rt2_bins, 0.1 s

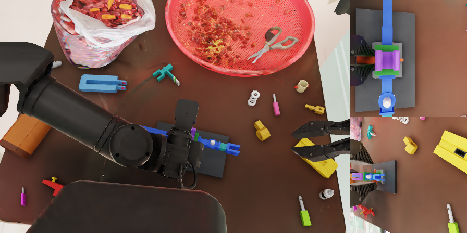R 351 -312 179, 10 69 -71, -99 14 0, 32. L 338 -52 50, 26 -4 -97, -15 -99 0, 13. Camera 73 -45 819, 45 4 -89, 9 -100 0

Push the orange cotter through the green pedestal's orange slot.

0 128 128 128 128 128 128 177 127 128 130 128 128 128 130
